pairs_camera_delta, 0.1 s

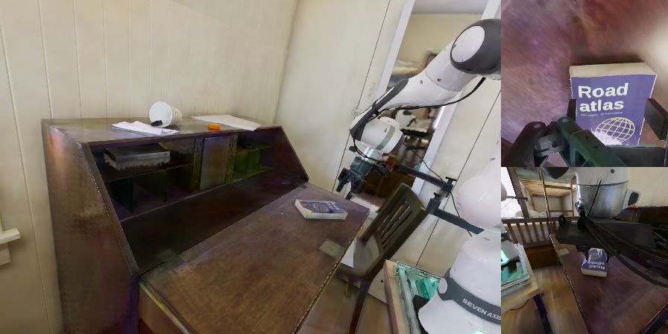R 391 116 1031, -45 86 24, 22 36 -91, 70. Camera 448, 16 -93 -33

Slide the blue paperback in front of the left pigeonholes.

position x=-5 y=+3 z=-14 rotation rx=-0.9 ry=-1.8 rz=+1.7 grip=+1
